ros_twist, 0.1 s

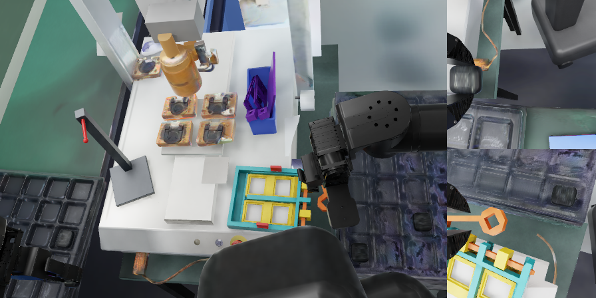R 362 -165 70, 16 -5 -99, 11 99 -3, 21. L 335 410 78, -5 -24 -97, 35 90 -24, 37. Camera -1 -9 967, 50 3 -86, -25 -95 -18

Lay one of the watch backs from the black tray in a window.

right_twist: {linear: {x: 0.000, y: 0.000, z: 0.000}, angular: {x: 0.00, y: 0.00, z: 0.00}}
right_gripper: {position: 0.022}
left_twist: {linear: {x: 0.018, y: -0.261, z: 0.061}, angular: {x: -0.78, y: 0.19, z: 0.12}}
left_gripper: {position: 0.000}
